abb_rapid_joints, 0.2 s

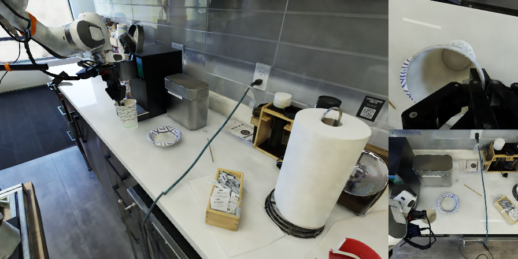R joints 21 5 11 -120 -20 119 28, 487 226 165, 7 -29 -96, -23 93 -29, 7. Camera 260 -571 539, 52 67 -53, 80 -61 1
MoveAbsJ [21.1,4.9,10.6,-120.3,-19.9,118.6,28.0], vmax, fine, tool0;
g_MoveTo 6.8;

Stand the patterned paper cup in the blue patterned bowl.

MoveAbsJ [20.9,4.9,10.6,-120.4,-20.1,119.2,27.3], vmax, fine, tool0;
g_MoveTo 6.7;
